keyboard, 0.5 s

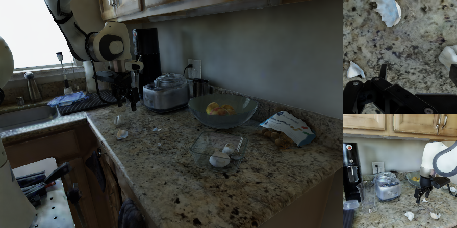R -209 307 880, 0 100 3, -78 -2 63, 87. Camera 405, -2 36 93, 100 6 0

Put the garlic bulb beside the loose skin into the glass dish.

> a28 f2 w28 e1
